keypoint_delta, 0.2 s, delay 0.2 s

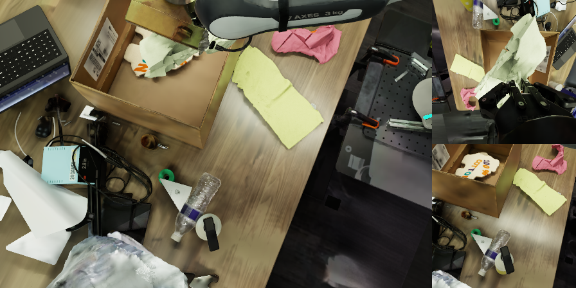R -78 741 405, -11 99 2, -93 -11 35, 18. Camera 1153, 1 98 20, 100 -1 0

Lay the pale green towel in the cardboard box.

R484495511483499506515503493
